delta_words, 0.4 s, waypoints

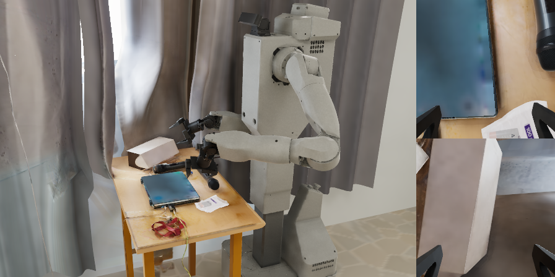R -173 719 2018, -89 43 14, -42 -90 10, 88. L -45 761 1609, -26 87 43, 96 18 23, 89. Camera 874, 0 34 94, 100 0 0

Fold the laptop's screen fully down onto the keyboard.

R right 4 up 11 near 1 tipnear 1 ccw 2 open 1 L right 0 open 1
